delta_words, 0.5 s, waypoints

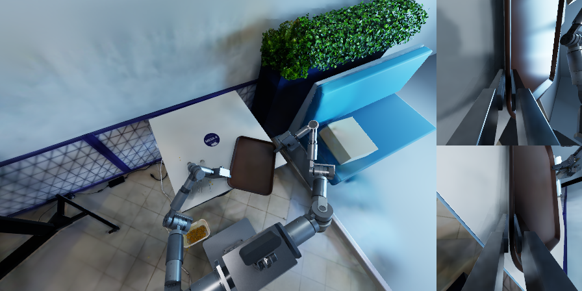R 420 1181 637, -70 63 -33, -70 -70 15, 6. L 70 1181 444, 71 69 9, 70 -69 -18, 6. Camera 1203, 0 87 50, 100 0 0

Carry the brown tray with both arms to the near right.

R left 1 down 1 away 1 tipaway 0 close 6 L left 1 tipaway 0 open 15
